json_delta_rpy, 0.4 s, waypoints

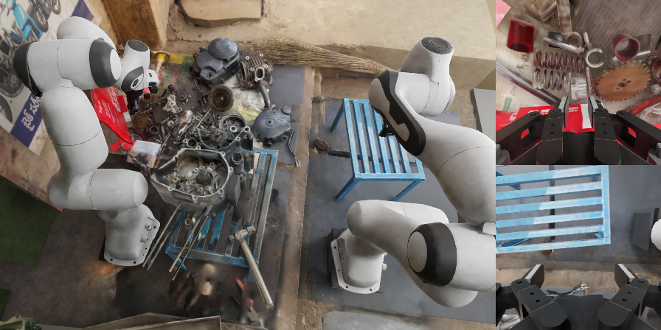R 333 -391 318, 0 1 -100, -100 -1 0, 85. L 465 524 37, -18 30 -94, -87 -50 0, 25. Camera -282 -17 1219, 42 3 -91, 11 -99 2

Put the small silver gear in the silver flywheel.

{"left": {"position": {"x": -1.0, "y": -0.4, "z": -0.2}, "rotation": {"roll": 0.0, "pitch": 0.1, "yaw": 0.0}, "grip": 0.00}}
